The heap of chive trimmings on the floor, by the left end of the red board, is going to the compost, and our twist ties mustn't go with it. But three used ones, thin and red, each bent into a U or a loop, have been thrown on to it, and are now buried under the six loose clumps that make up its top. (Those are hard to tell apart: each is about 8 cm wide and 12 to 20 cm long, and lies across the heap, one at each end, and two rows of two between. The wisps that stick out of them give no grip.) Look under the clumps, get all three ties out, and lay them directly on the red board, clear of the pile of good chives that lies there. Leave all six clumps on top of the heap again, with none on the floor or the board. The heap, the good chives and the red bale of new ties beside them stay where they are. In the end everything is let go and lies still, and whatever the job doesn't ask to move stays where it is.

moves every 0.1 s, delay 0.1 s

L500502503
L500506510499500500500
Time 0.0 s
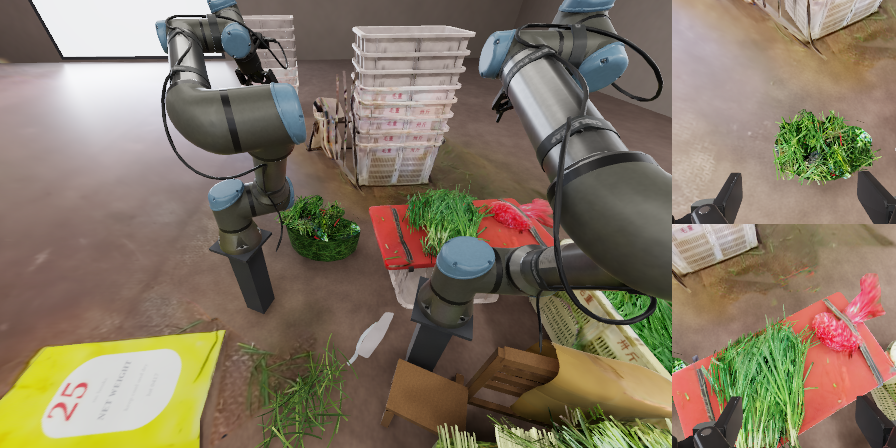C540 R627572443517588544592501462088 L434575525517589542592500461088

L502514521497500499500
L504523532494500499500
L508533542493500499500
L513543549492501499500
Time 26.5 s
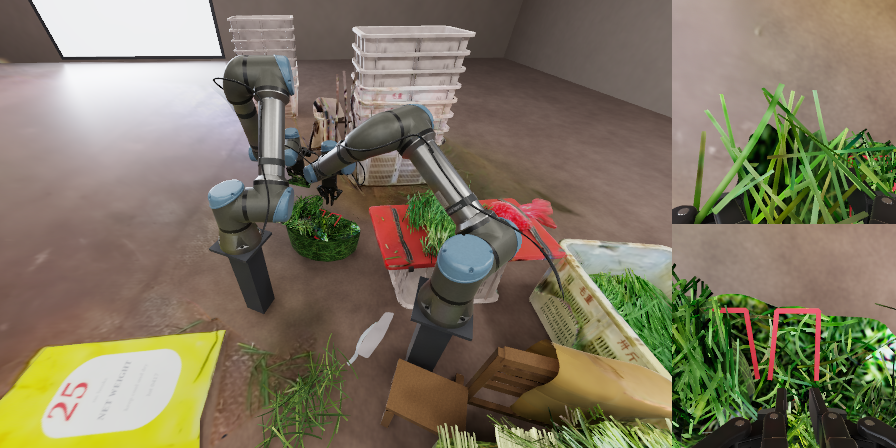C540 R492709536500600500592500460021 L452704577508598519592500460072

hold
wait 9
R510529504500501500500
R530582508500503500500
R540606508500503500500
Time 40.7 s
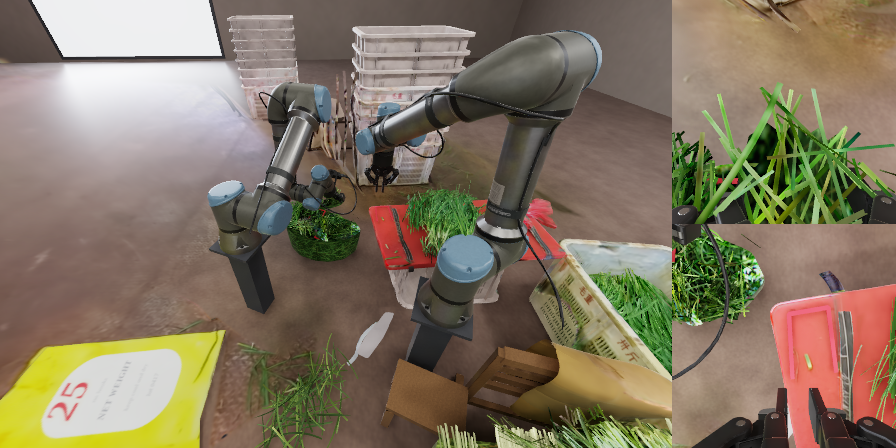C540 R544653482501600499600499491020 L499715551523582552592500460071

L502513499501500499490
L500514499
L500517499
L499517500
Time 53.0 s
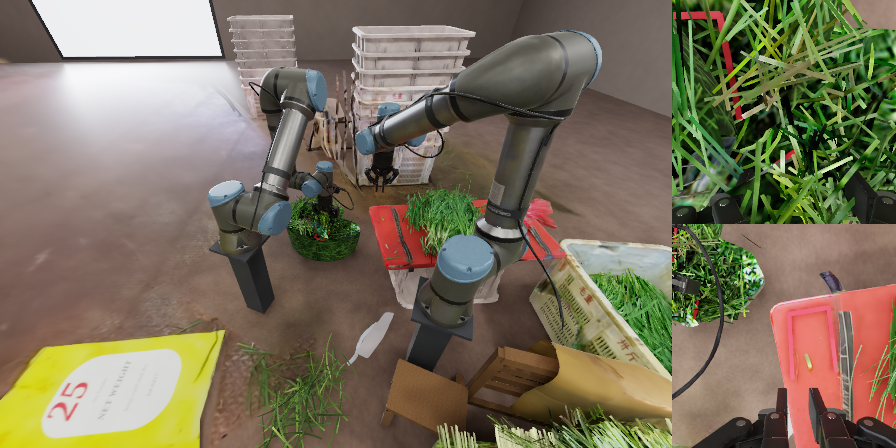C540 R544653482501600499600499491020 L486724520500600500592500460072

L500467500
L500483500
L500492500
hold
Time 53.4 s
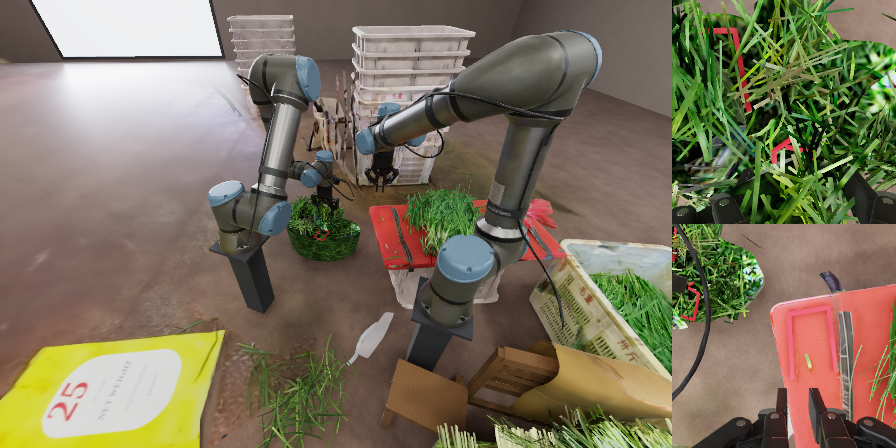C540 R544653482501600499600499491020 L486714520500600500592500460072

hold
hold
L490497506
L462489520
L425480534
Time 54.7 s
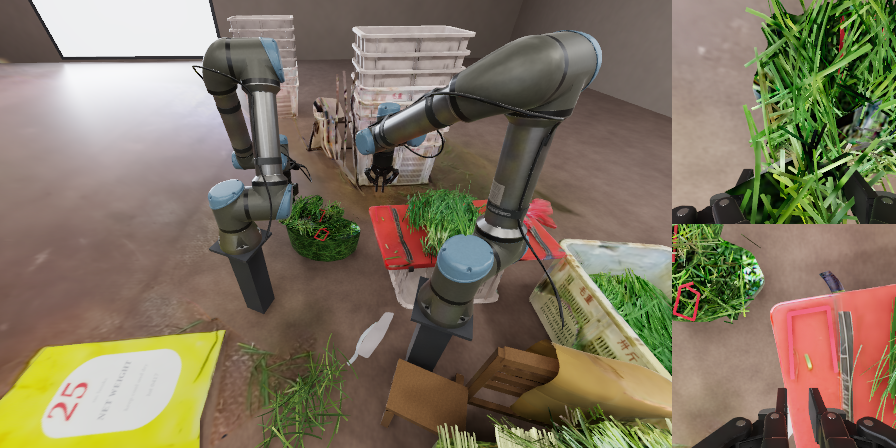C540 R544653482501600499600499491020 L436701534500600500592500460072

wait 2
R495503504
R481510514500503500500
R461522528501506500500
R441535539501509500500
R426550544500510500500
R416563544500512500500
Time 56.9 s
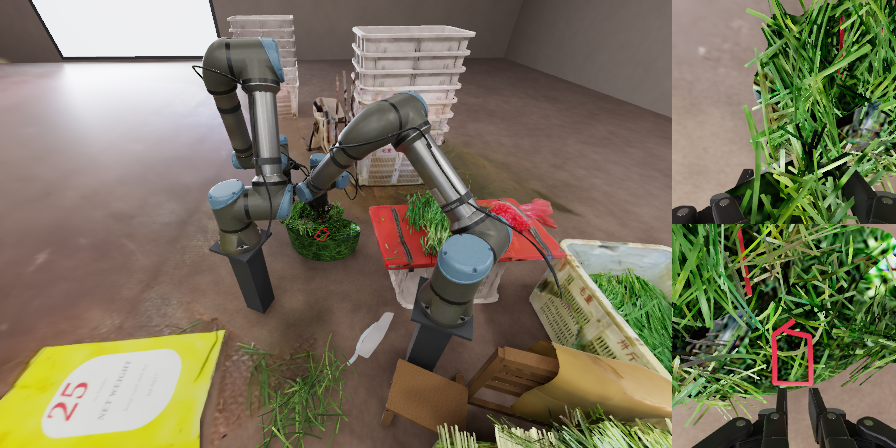C540 R482715508500600500592500460020 L436701534500600500592500460072

R518568494500497500500
R506521497
hold
hold
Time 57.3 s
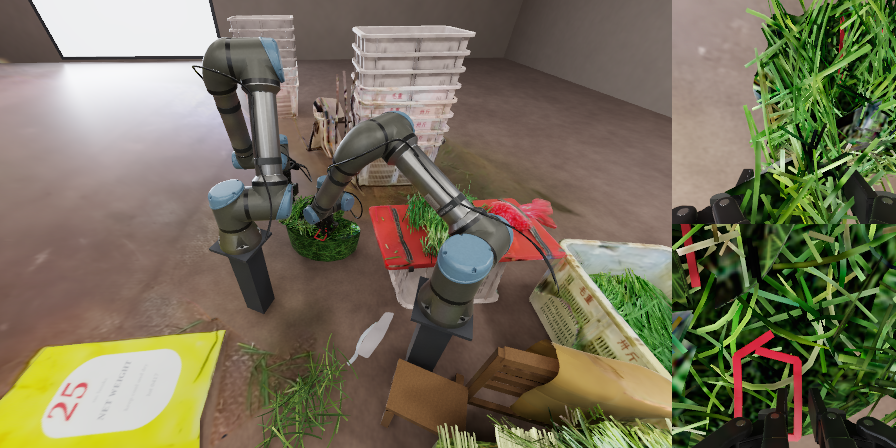C540 R487736506500600500593500463020 L436701534500600500592500460072

hold
R500501500
R500502501
hold
R500502501
R500502500
R500502500
R500502500
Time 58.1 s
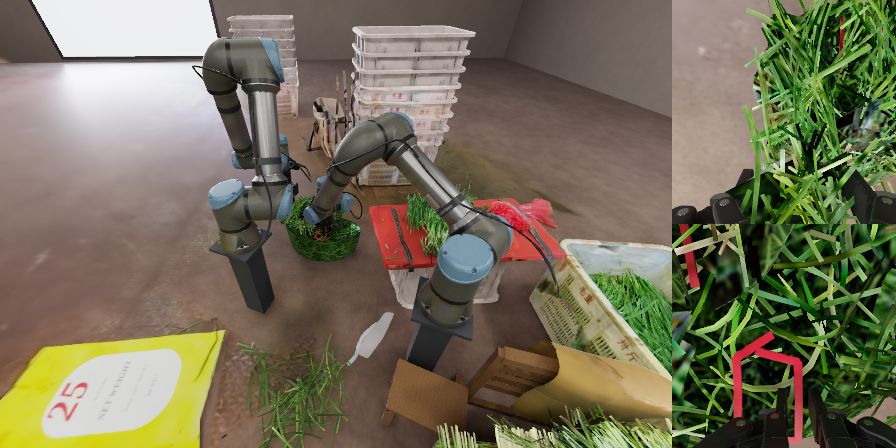C540 R487737506500600500593500463020 L436701534500600500592500460072

R500503500
R500503500
R500503500
R500500500
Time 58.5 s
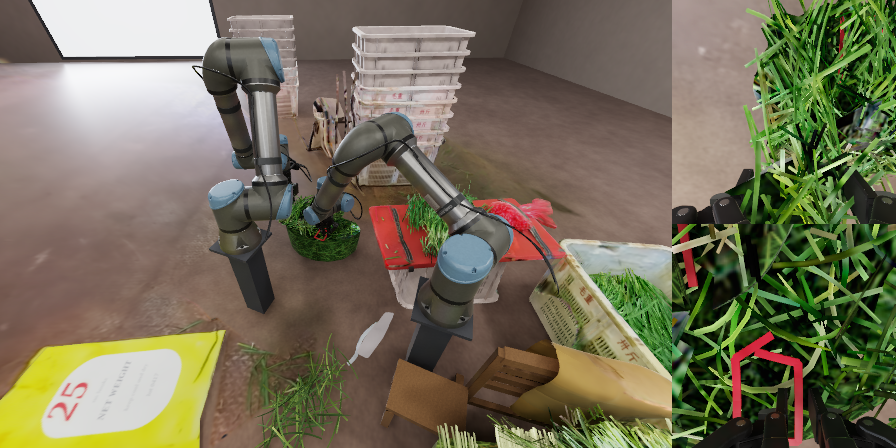C540 R487738506500600500593500463020 L436701534500600500592500460072

hold
R500499500
R501498499
R501497499
R501497499
R500498500500500500480
R500499500500500500480
R500499500500500500480
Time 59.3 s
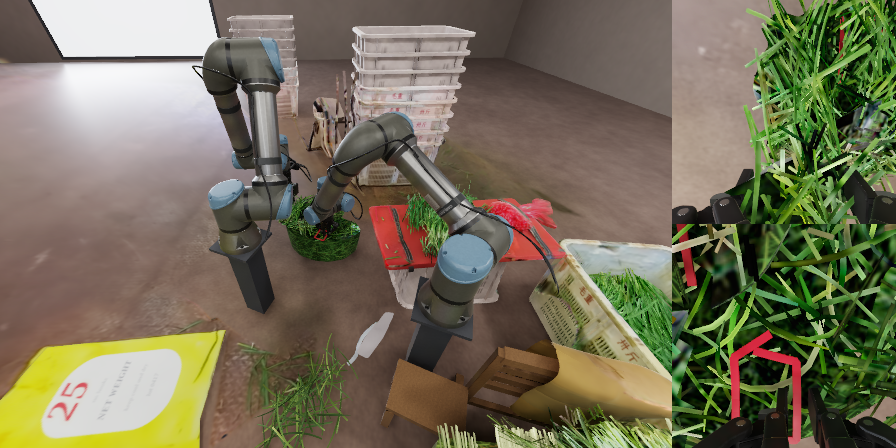C540 R487737506500600500593500463013 L436701534500600500592500460072

R500499500500500500494
R500499500500500500494
R500499500500500500494
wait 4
R500482500
R500464500
R500444500
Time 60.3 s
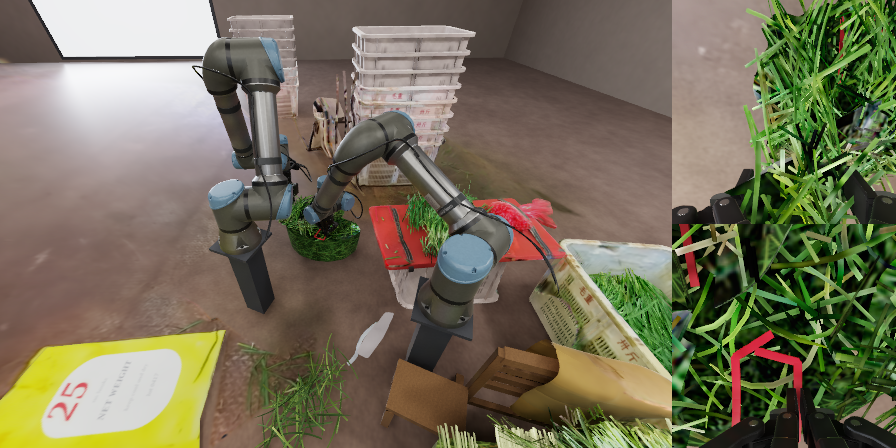C540 R487734506500600500593500463006 L436701534500600500592500460072

R500438500
R504434498500497500494
R508435495500494500494
R515437490500489500494
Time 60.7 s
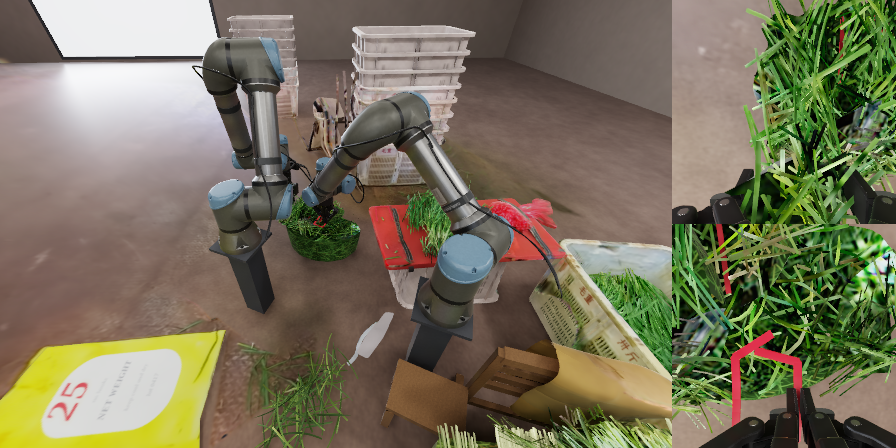C540 R488711505500600500594500465006 L436701534500600500592500460072

R520439487500487500494
R525442483500483500494
R528444481500482500494
R531446479500480500494
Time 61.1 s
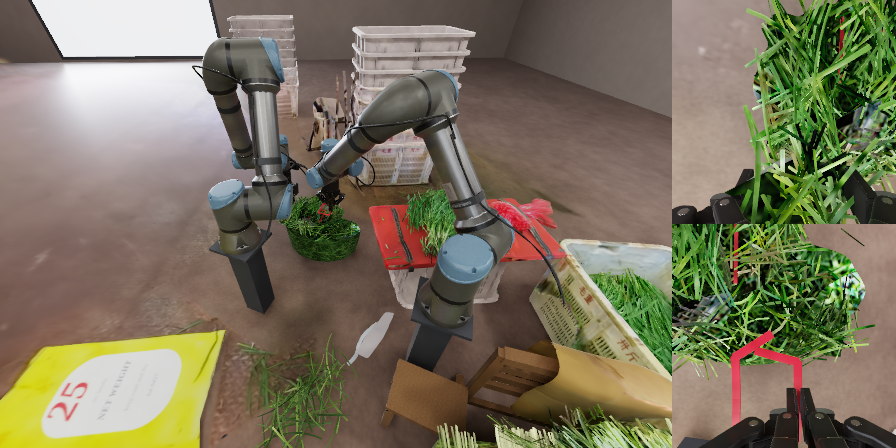C540 R495689500500600500598500482006 L436701534500600500592500460072

R534447478500481500494
R536449476500482500494
R537451475500484500494
R524470484500490501494
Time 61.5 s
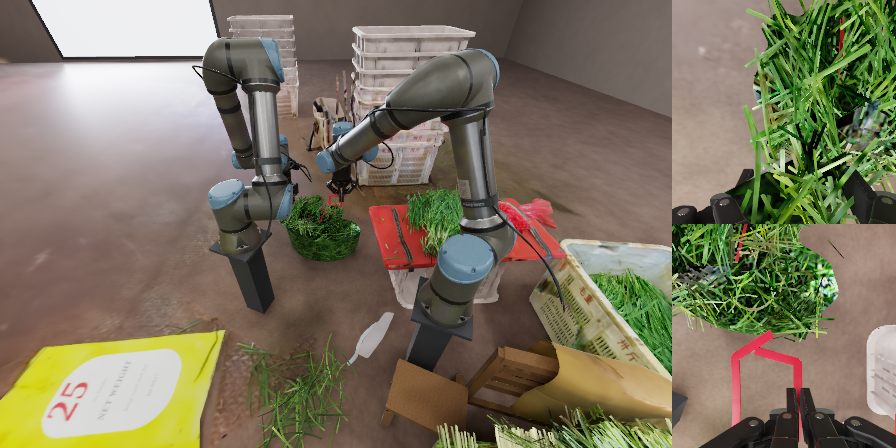C540 R507670492500600500600500506006 L436701534500600500592500460072

R510487494500496501494
hold
hold
hold
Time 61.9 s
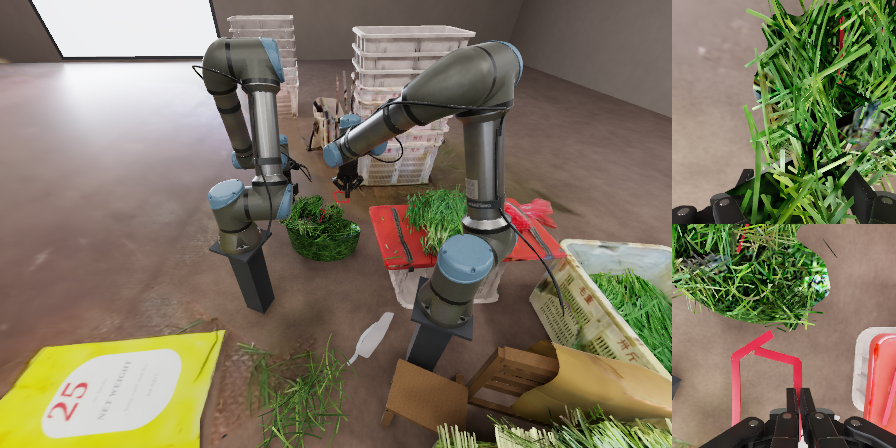C540 R512664489499600500599501512006 L436701534500600500592500460072

R506504497
R525512489
R550523475
R571530461
R581534449
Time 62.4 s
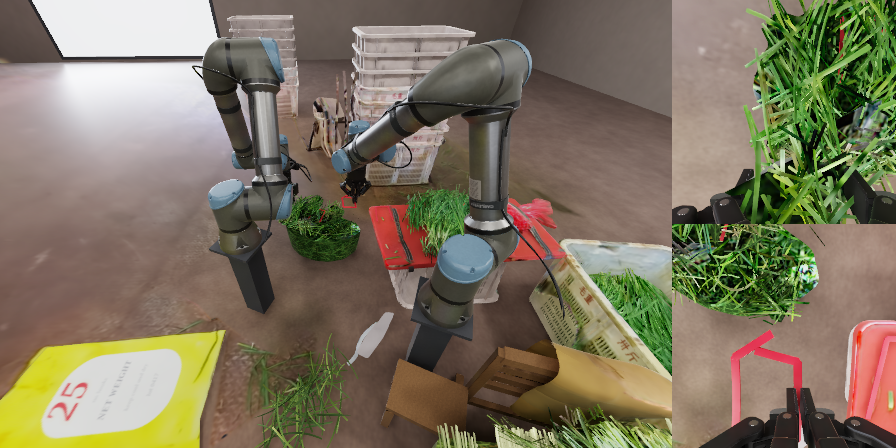C540 R523670483499600499599501511006 L436701534500600500592500460072

R584533442
R577529441
R562522447
R540513464
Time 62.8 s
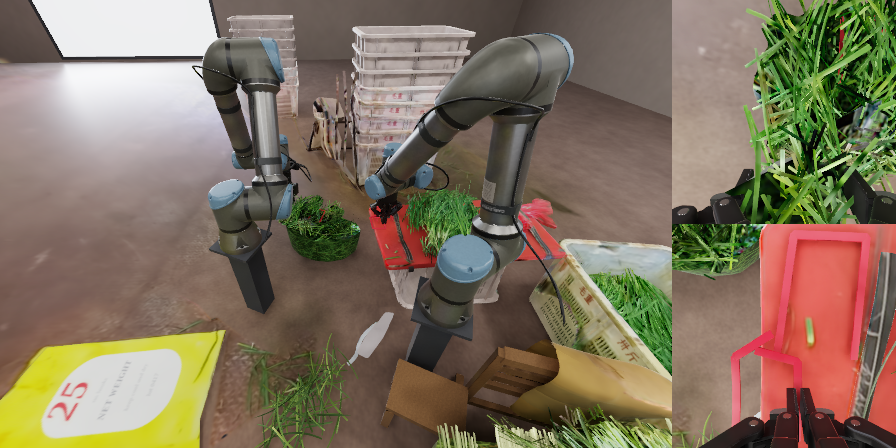C540 R552682463499600499599501511006 L436701534500600500592500460072

R518506483
R505501497
hold
hold
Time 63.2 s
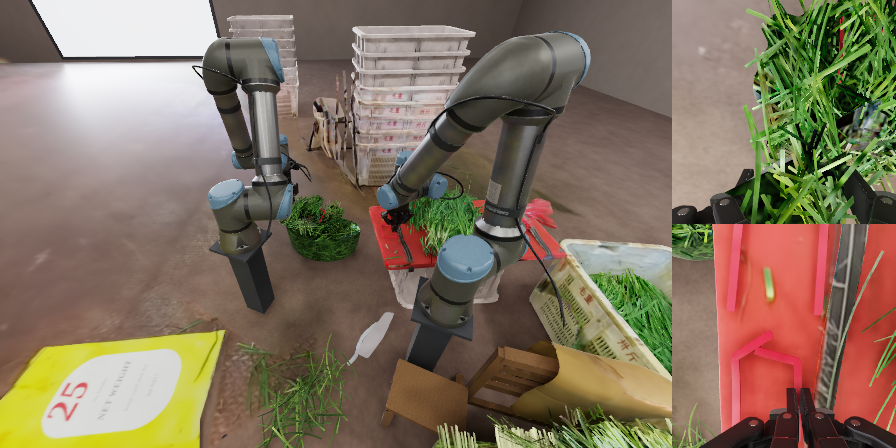C540 R559684456499600500599501511006 L436701534500600500592500460072

hold
R500500500500499499514
R500500500500499498514
R499486500500501498514
R498473500500504499505
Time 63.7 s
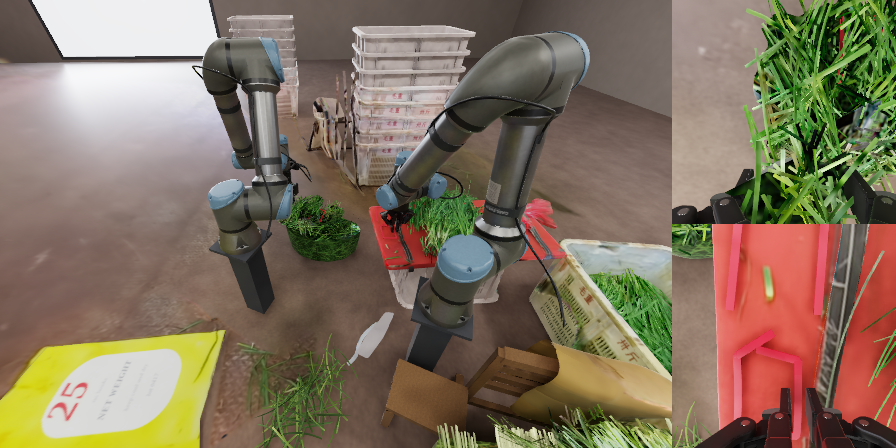C540 R559684456501600499599499512018 L436701534500600500592500460072

R490456504500508500500
R483450507500509500500
R474447511501510500500
R471449512501510500500
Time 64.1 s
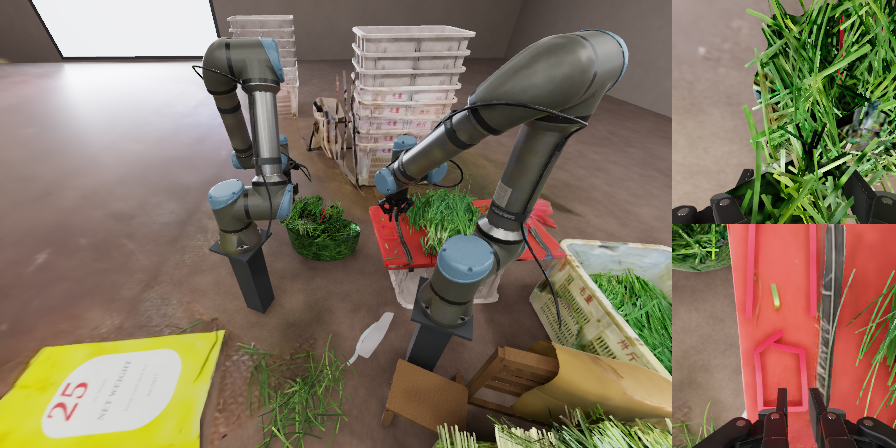C540 R555669458501600499600499503020 L436701534500600500592500460072

R473458512500509500500
R477464510500507500500
R487481505500504500500
R494491502
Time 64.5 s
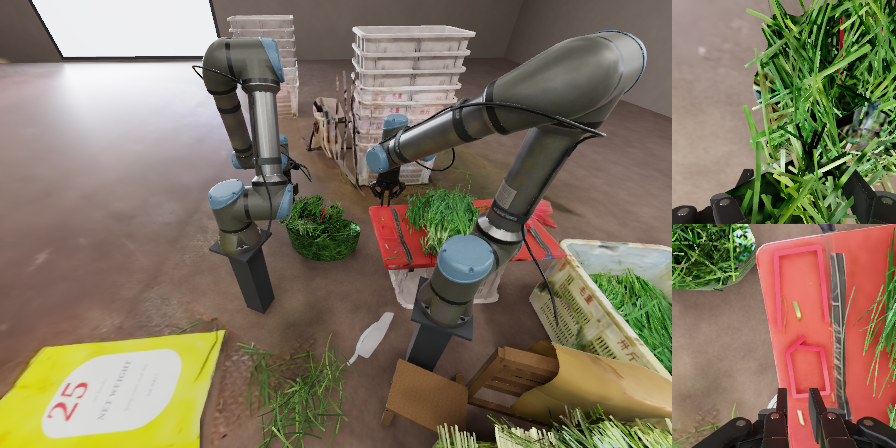C540 R546654462501600499600499492020 L436701534500600500592500460072

hold
hold
L511503499
L540509497
L577518491
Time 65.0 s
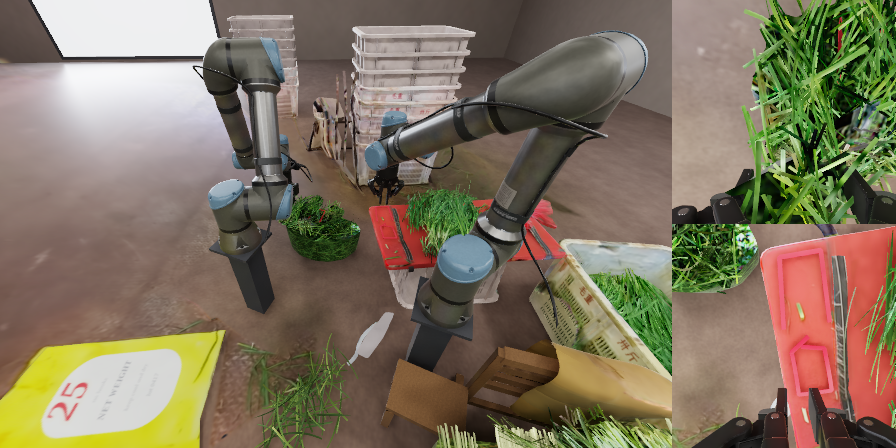C540 R545653462501600500600499491020 L439702534500600500592500460072

L604525480
L610528467
L597525461
L566518468
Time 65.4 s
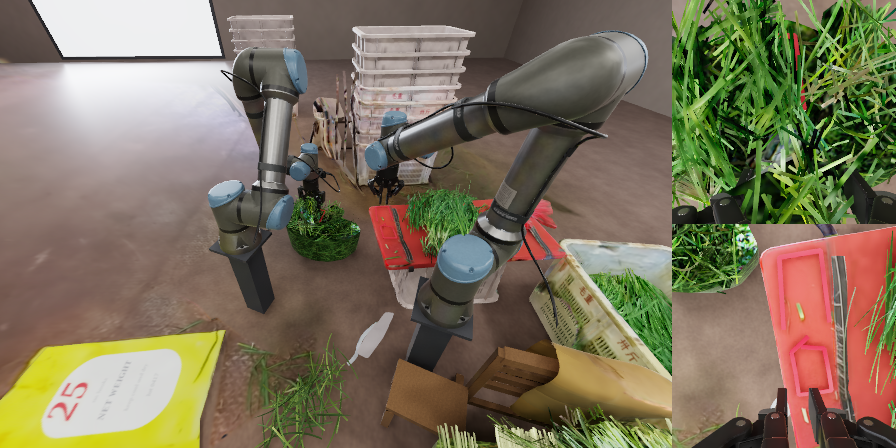C540 R546653462501600500600499491020 L474710526500600500592500460072

L531509483
L507503495
hold
hold
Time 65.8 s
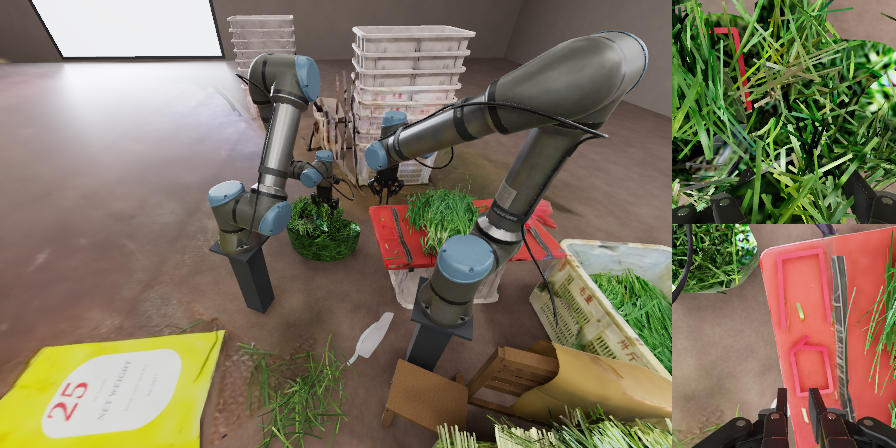C540 R546653462501600500600499491020 L486713520500600500592500460072

hold
L500507500
L500513500
L499518500500501501490
L499517500
L499517500
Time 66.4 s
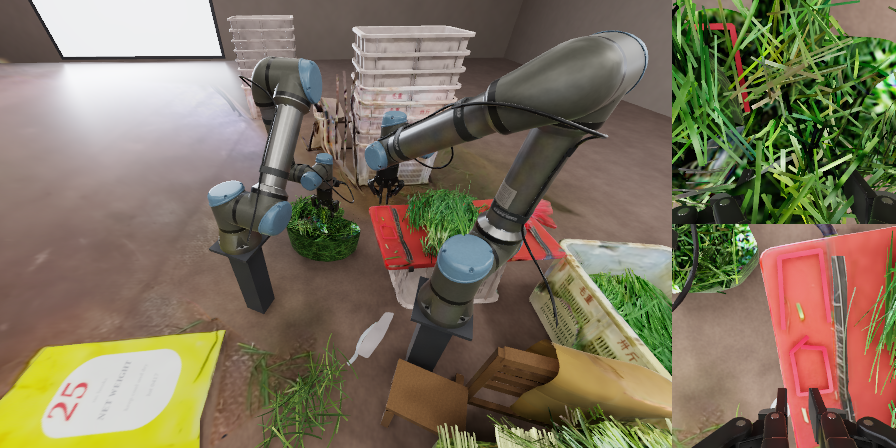C540 R546653462501600500600499491020 L486717520500600500592500460072

L500517500
L501511500
L500511500
L500512500
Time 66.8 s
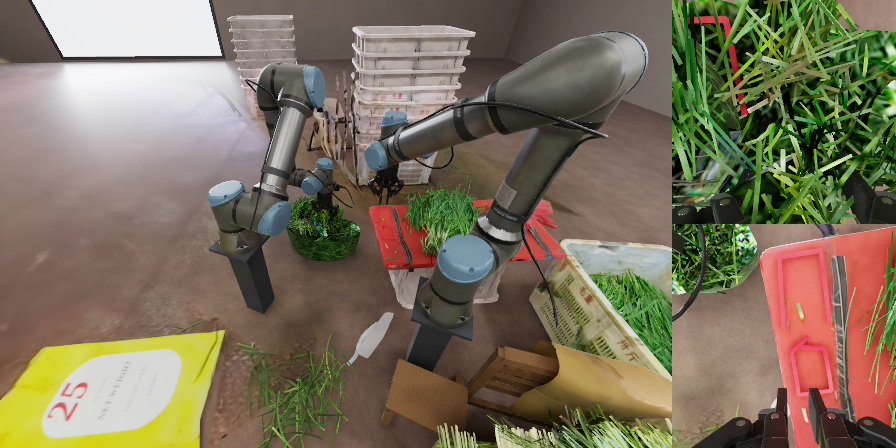C540 R546653462501600500600499491020 L486722520500600500591500459072

L500517500
L500517501
L500517500
L500517500
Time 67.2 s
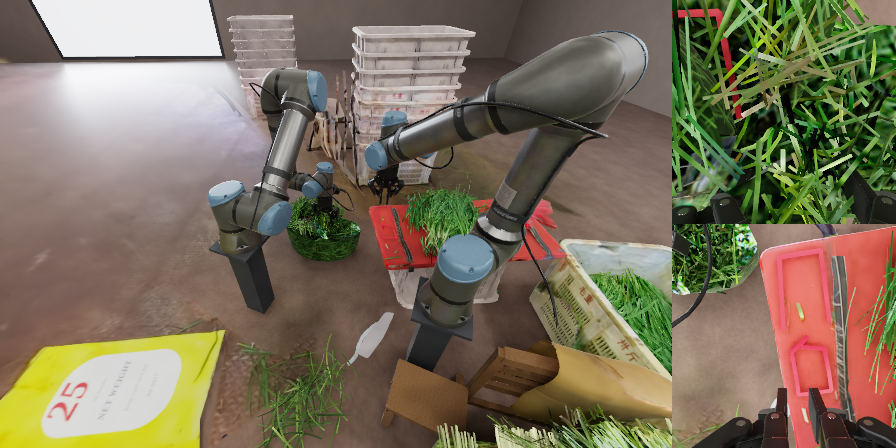C540 R546653462501600500600499491020 L486728520500600500591500459072

L500511500
L500507501
L500504500
L500504500500500500514
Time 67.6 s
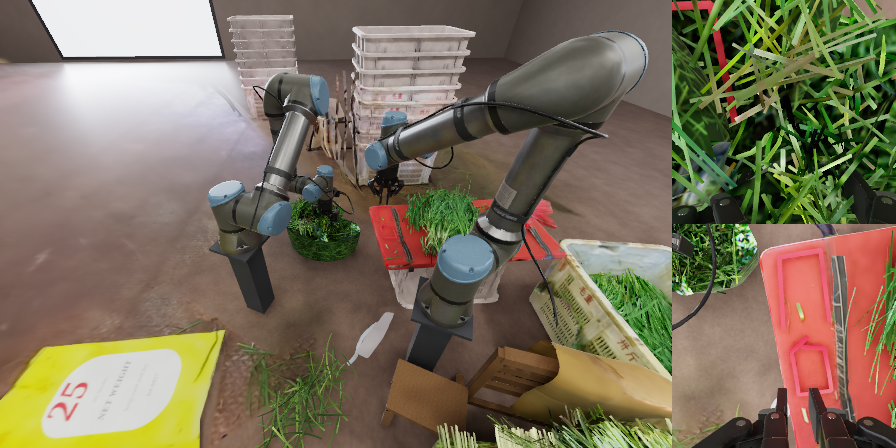C540 R546653462501600500600499491020 L486732520500600500591500459072

L500502500500500500511
L500501500499500500511
L500501500499500500507
hold
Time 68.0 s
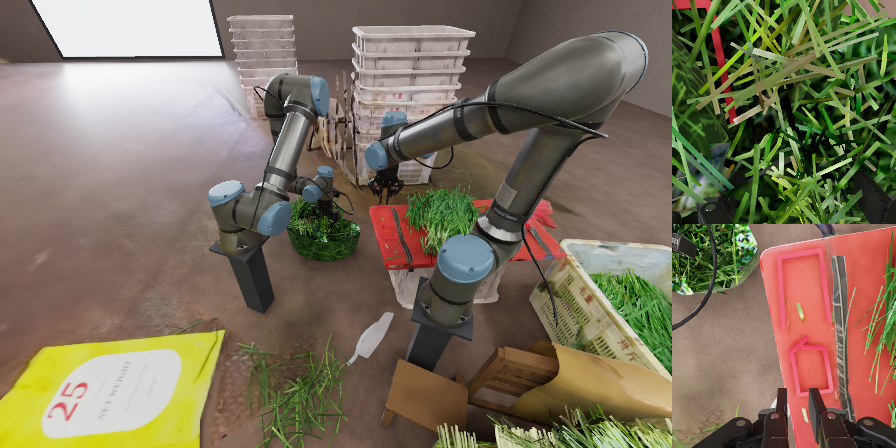C540 R546653462501600500600499491020 L486732520500600500591500459083

hold
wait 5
L500491500
L500481500
L500467500
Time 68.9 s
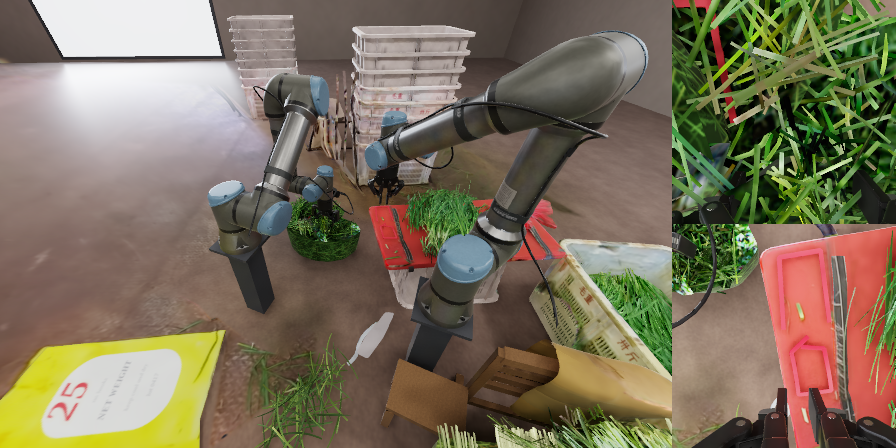C540 R546653462501600500600499491020 L486731520500600499591500459082

L500461500
L500463500501500500506
L500469500501500500506
L500483500500500500506
